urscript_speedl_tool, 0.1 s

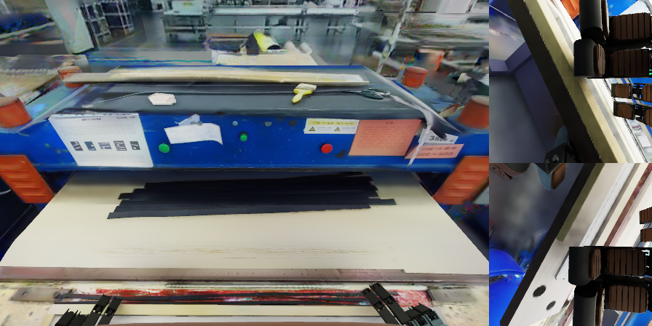R 354 676 186, 9 91 41, 0 41 -91, 118, tips -77 -51 121, -113 -184 108, -89 -198 103, -14 -81 61, 5 -92 53. L -344 680 200, -13 73 67, 1 -67 74, 63, tips -76 71 111, -85 145 115, -60 152 113, -12 82 61, 8 92 53. Base. Camera 678, 0 63 78, 100 0 0

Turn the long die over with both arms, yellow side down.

speedl(in_tool([-0.006, -0.018, 0.014, 0.62, 0.18, 0.05]), a=5) # right
rq_move(60) # right
set_thumb([0.000, -0.011, -0.004]) # right
set_index([0.013, 0.021, 0.012]) # right
set_middle([0.010, 0.018, 0.011]) # right
set_ring([0.000, 0.000, 0.000]) # right
set_little([0.000, 0.000, 0.000]) # right
speedl(in_tool([0.000, 0.000, 0.000, 0.00, -0.02, -0.02]), a=5) # left
rq_move(147) # left
set_thumb([0.000, 0.000, 0.000]) # left
set_index([0.000, 0.000, 0.000]) # left
set_middle([0.000, 0.000, 0.000]) # left
set_ring([0.000, 0.000, 0.000]) # left
set_little([0.000, 0.000, 0.000]) # left
set_base([0.000, 0.000, 0.00])
